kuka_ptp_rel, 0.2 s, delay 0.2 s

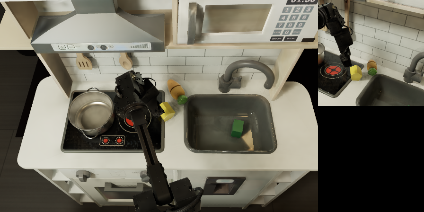R joints 16 17 -16 -21 85 74, 380 51 77, 18 -29 -94, 85 53 -1, 50. Camera -5 16 727, 50 2 -86, -4 -100 -5

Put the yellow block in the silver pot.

PTP_REL {A1 -2.00, A2 0.80, A3 3.16, A4 -0.09, A5 -4.22, A6 -0.14}
GRIP(50.6)
